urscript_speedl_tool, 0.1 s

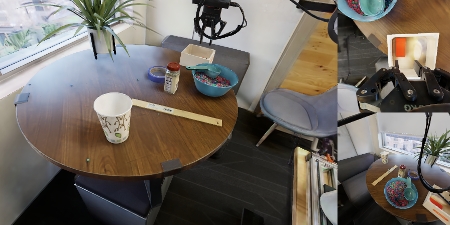R 194 281 805, 2 99 -10, -91 6 42, 40. Camera 390, 7 66 74, 100 -10 0

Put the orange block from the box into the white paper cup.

speedl(in_tool([0.026, -0.001, 0.095, 0.31, -0.24, -0.10]), a=5)
rq_move(139)
